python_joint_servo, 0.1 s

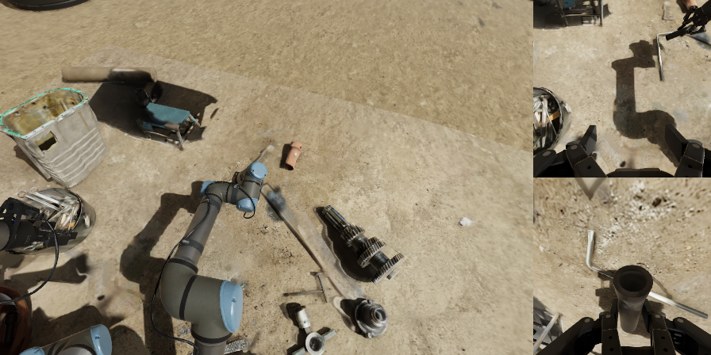R joints -79 -145 -48 -68 120 82, 850 -48 132, 4 50 -87, -92 -31 -22, 35. L joints -46 -53 -111 -85 72 41, 373 266 428, 48 0 -88, -1 -100 -1, 87. Camera 328 -442 1171, 52 21 -83, 37 -93 0
right.servo_j([-1.382, -2.526, -0.831, -1.191, 2.099, 1.426])
right.gripper.move(0.035)
left.servo_j([-0.808, -0.932, -1.936, -1.479, 1.260, 0.715])
left.gripper.move(0.087)

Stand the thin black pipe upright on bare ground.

right.servo_j([-1.348, -2.404, -0.935, -1.156, 2.020, 1.293])
right.gripper.move(0.001)
